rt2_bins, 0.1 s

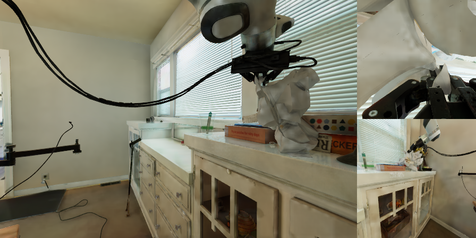R 787 -153 210, 74 31 -60, -36 93 3, 12. Camera 187 -447 114, 62 78 -3, 78 -62 -1

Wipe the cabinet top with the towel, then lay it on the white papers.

0 129 143 113 128 128 128 255
